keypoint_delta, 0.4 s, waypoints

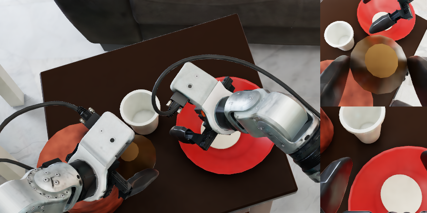R -34 777 347, -58 73 37, 55 1 83, 77. L -112 699 244, 48 72 50, 72 0 -69, 65. Camera 1607, -9 90 42, 99 10 0

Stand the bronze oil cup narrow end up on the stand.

R556526477495495517515496514 L579578465445503560491501488
